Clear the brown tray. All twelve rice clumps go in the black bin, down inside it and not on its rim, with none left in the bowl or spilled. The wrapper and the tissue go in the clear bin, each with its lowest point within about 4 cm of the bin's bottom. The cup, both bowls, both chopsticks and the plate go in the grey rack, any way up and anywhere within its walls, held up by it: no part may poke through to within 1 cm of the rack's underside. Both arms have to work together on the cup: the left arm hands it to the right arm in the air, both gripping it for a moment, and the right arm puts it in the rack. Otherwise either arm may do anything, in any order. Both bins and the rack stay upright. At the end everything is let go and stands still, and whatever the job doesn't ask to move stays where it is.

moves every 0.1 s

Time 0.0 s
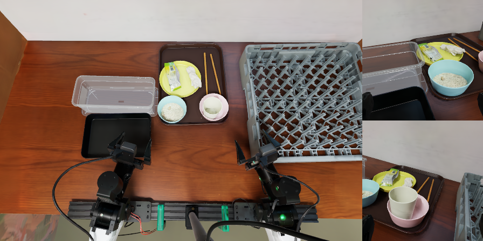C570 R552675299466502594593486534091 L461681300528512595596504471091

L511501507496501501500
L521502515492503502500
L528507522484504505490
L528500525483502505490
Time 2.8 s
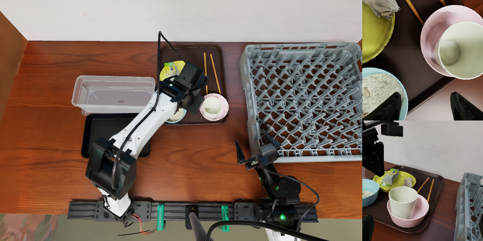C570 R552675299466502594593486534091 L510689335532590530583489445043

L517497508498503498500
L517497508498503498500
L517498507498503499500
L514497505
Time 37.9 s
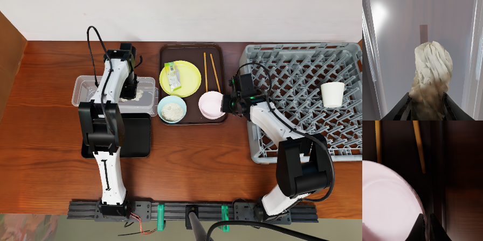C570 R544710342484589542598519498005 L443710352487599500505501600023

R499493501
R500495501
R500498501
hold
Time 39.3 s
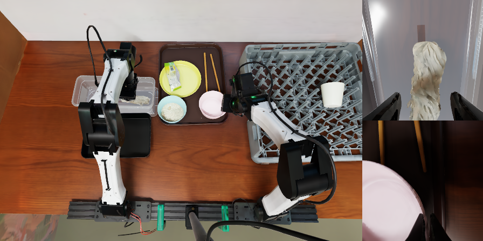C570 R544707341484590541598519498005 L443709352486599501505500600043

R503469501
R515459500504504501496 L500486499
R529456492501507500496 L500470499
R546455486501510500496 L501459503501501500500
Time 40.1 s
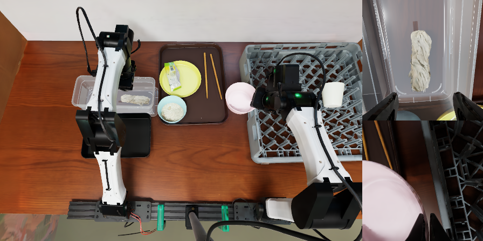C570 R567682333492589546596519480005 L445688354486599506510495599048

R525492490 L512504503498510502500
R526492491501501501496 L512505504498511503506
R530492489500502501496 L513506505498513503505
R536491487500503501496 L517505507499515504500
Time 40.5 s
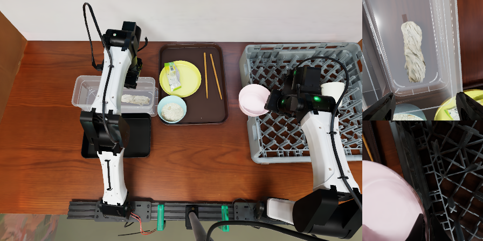C570 R578679329495589545595519474005 L450685356485598511522493597053

R527492491 L514508505498512503500
R527493491501501501496 L514509505497512504505
R529494489501502501496 L514509506498513504505
R536494487501503501496 L518509508498515504500
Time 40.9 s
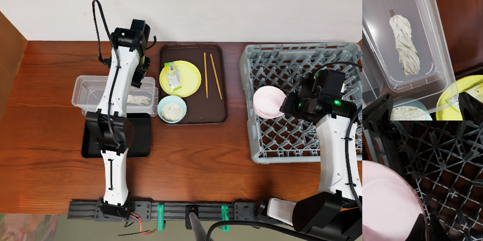C570 R589677325498589546593519468005 L456683357484598515535491593057

R527495490 L515510506498513504500
R527496490501501501496 L515511507498513504506
R529497489501501502496 L515512507498514505506
R536496487501503501496 L518511508498515505500
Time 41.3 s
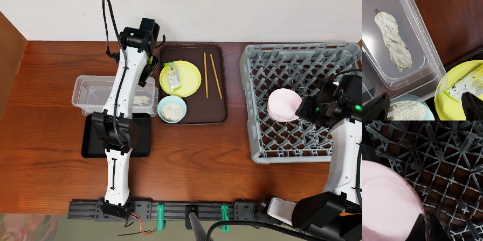C570 R601675320501589546590519462005 L462681359483597520548490587063

R528498491 L514512506497513504500
R527501491500500502496 L514513507497513504505
R530504490500501502496 L515514507497514505505
R537506489500502503496 L519515509498515505500
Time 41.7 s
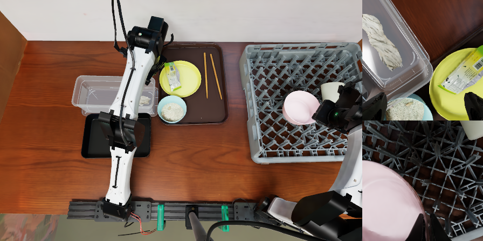C570 R612672315505588548588518457005 L468680362484596524559490580067

R528509492499501503496 L516515506497513504500
R528510492499501503496 L515516506497513505506
R530510491499501503496 L515517507497514505506
R538510489499503503496 L518519508498515505500
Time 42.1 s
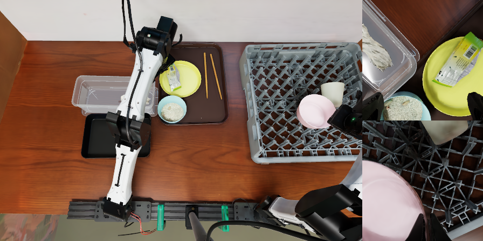C570 R624672311509588547585518451005 L474681364484595528570491571073

R529512492499501504496 L516519506497513505500
R528513492499501504496 L515520506497513505505
R530514491500501504496 L515524508497514505505
R537514489500503504496 L517525508497516506500
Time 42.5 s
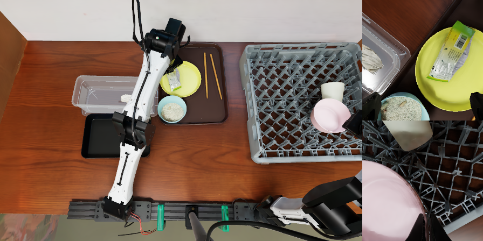C570 R635673307511588546582518446005 L480682365485594531579492560077

R529514492500501504496 L515522507498513505500
R529517492500501504496 L514525507498514505506
R530519491500501504496 L513530506498515505506
R535521489500503504496 L512530501497516506500
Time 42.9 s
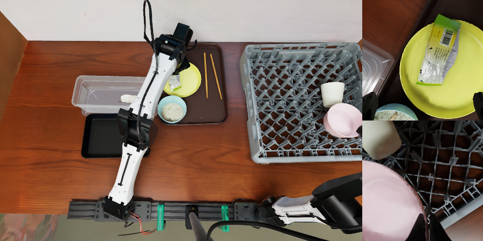C570 R646675302513588545579518442005 L486691369487593534587495548083

R526520493500501504496 L509513497498513505500
R520523497501500503496 L508506498501514504505
R515525499502499503496 L507508501502514503505
R514527499501499503496 L505513498501514504500
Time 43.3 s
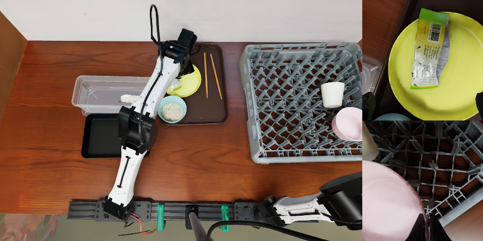C570 R653678300516588545578517440005 L490695370489592538593496536087

R508529498500499505496 L503514496499512504500
R503530499500498505496 L502514495498510504500
R499530499500498505496 L501511496499508502500
R496532499499498506496 L500508497500507501500
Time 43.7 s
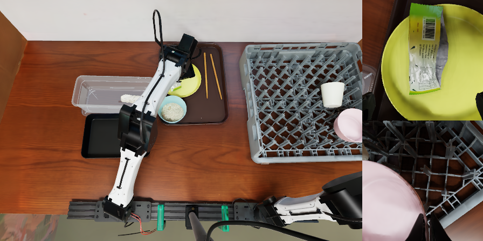C570 R656680300517587546578517440005 L490700370490592539596499527087

R495531499499498507496 L500507496500506501500
R495531499499498507496 L500507496500505501500
R495532499499499507496 L500508495499505501500
R495531498499499507496 L500507495499505501500
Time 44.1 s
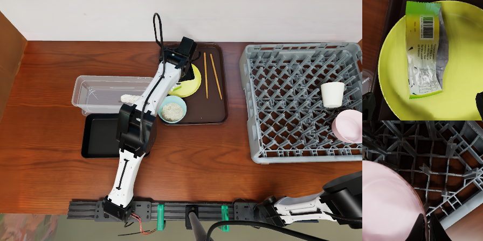C570 R656683300517587546578517440005 L490703370490591540597500523087

R495528498499499507496 L501504495499504500500
R495525499499499506496 L501501496
R495524499500499506496 L501499496
R495524498499499506496 L501499496
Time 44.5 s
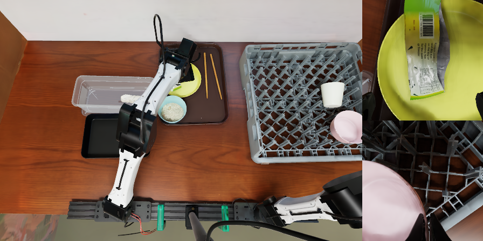C570 R656686300515588546578518440005 L490704370490591540598501521087

R495519498499499506496 L501499496
R498510500500499503496 L501499496
R499503500 L501499497
L501500498
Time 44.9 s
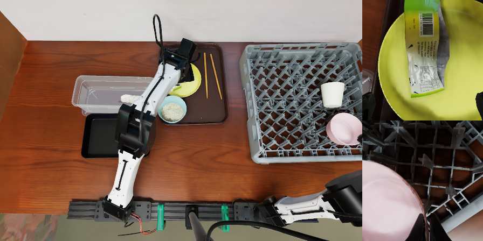C570 R655690299511588545577521440004 L490703369491591540598501520087

hold
hold
hold
hold
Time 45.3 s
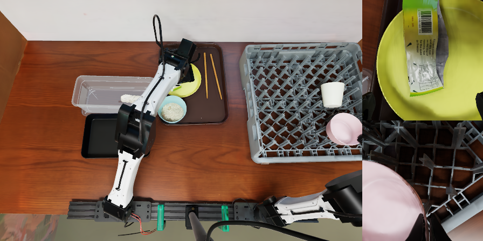C570 R655690300511588545578521441004 L491703369492592539598500520087

hold
L498512507501499500500
L496524514
L494535516500498501500
L493548515497498502500
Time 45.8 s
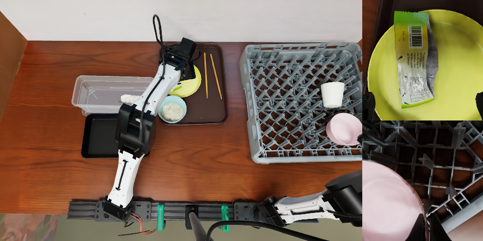C570 R655690299511588545578521441004 L493704373494589545598496520087

L493557514495498503500
L493553514495498503500
L494535513497498502500
L495520511
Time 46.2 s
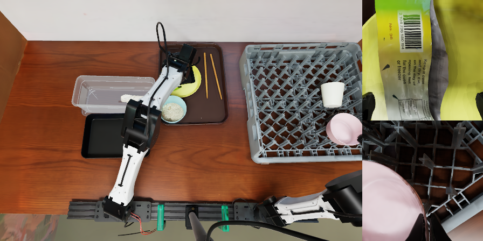C570 R655690299511588545578521441004 L492716376492591541598499520087

L494513509
L494514507
L493516505
L493516506
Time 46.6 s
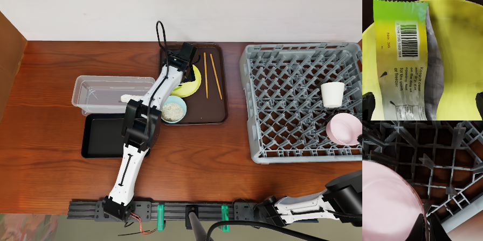C570 R655690299511588545578521441004 L492716377493590542598498521087

L494515505
L496510503499499502460
L499503502500500501460
L499500501500500501460
